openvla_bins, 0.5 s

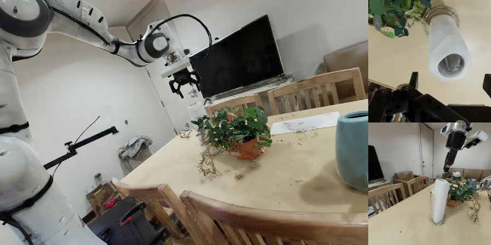R 35 -136 875, 45 79 41, -89 34 32, 83. Camera 418, -40 -89 -21

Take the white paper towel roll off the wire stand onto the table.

128 128 128 128 128 128 253
